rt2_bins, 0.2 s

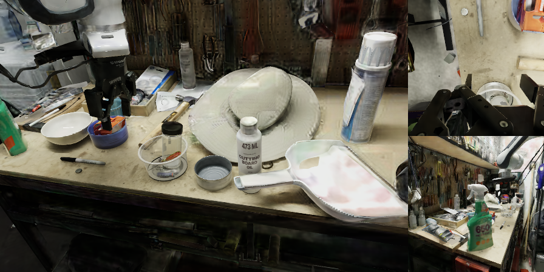R 456 -257 130, -7 9 -99, 99 -10 -8, 72. Camera -25 -627 449, 79 27 -56, 27 -96 -8

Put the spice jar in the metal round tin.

0 132 109 133 131 131 126 46
